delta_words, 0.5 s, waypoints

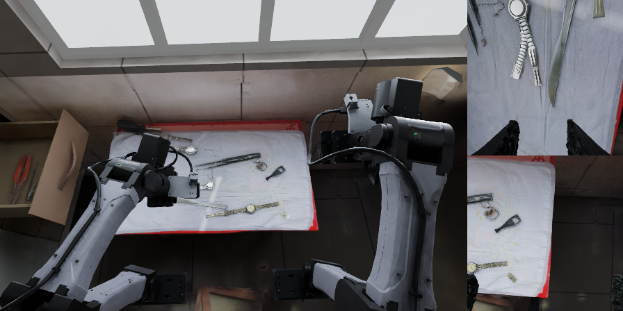R 239 525 281, -3 90 44, 100 1 5, 94. L -187 691 235, 10 98 19, 2 19 -98, 36. Camera 821, -2 89 45, 100 2 0

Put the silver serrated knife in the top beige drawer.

R right 0 L right 54 down 78 near 6 tipnear 2 cw 9 tipright 2 open 1
